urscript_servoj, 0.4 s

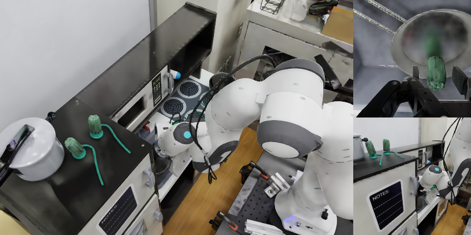R joints 33 27 -26 -137 -38 189 50, 578 116 -25, 45 -2 -89, 1 100 -1, 51. Camera 215 506 964, 31 -50 -81, -85 -53 0
servoj([0.5673, 0.4744, -0.4457, -2.3871, -0.6594, 3.3044, 0.8722])
rq_move(109)

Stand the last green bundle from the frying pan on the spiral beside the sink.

servoj([0.6017, 0.5164, -0.4760, -2.3596, -0.6349, 3.3338, 0.8818])
rq_move(110)
